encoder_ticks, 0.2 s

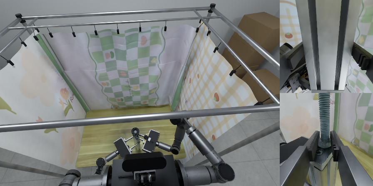R joints 1 114 -71 -111 148 -89 -26, 307 40 328, 48 87 -12, 88 -48 -1, 18. L joints -56 -98 114 -126 -64 46 -99, 305 33 229, 49 -87 -1, 87 49 0, 61. Camera -45 10 1294, 62 -3 -79, -8 -100 -2
2055,3346,1237,787,3731,1031,1750,18,1408,936,3350,619,1323,2570,918,61

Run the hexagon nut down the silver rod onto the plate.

2055,3346,1236,787,3730,1032,1752,12,1405,935,3349,620,1325,2570,916,20
